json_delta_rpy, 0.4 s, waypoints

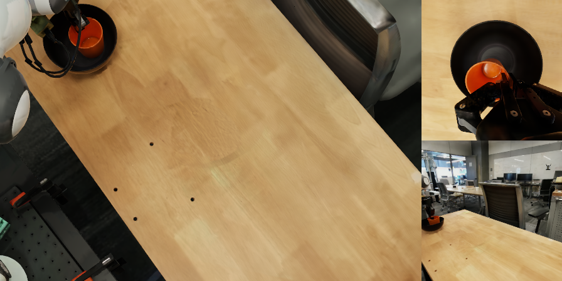R 476 381 74, 0 -12 -99, -1 99 -12, 6. Camera 289 -360 1478, 18 23 -96, 79 -61 0

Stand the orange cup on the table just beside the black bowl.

{"arm": {"position": {"x": -1.4, "y": -15.9, "z": 85.8}, "rotation": {"roll": 0.0, "pitch": 0.1, "yaw": -0.4}, "grip": 0.00}}
